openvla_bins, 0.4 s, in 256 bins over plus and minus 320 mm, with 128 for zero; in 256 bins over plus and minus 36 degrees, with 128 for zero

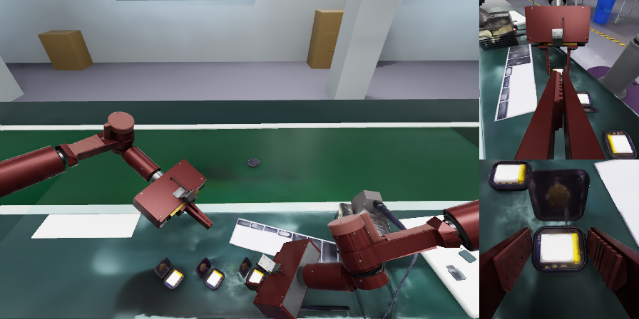R 42 297 580, -55 38 75, 53 -53 66, 49. L -81 156 559, 75 66 -7, -53 54 -65, 0. Base. Camera 612, 0 -78 -63

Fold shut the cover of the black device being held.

128 128 128 128 128 128 16 155 168 140 127 129 128 0 128 128 128
